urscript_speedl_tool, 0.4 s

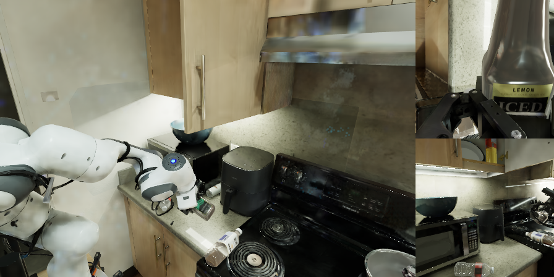R -50 601 826, 15 84 53, 58 -51 64, 64. Camera 852, 0 35 94, 100 0 0

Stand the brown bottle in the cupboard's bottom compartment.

speedl(in_tool([0.144, 0.052, -0.052, -0.20, 0.06, 0.39]), a=5)
rq_move(183)
